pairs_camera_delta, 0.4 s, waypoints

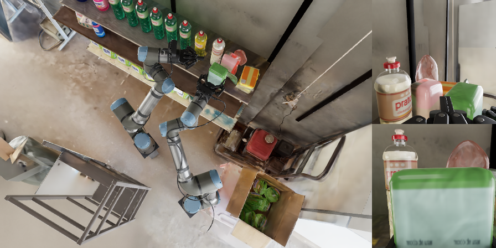R 172 -266 1360, 55 -80 24, 84 53 -15, 87. L 81 -337 1279, 100 7 4, -6 96 -26, 0. Camera 2099, 0 -26 -96

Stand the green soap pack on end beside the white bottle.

R: position x=+17 y=-19 z=+10 rotation rx=+1.9 ry=+1.1 rz=-0.3 grip=-16 | L: position x=+0 y=+0 z=+0 rotation rx=+0.0 ry=+0.0 rz=+0.0
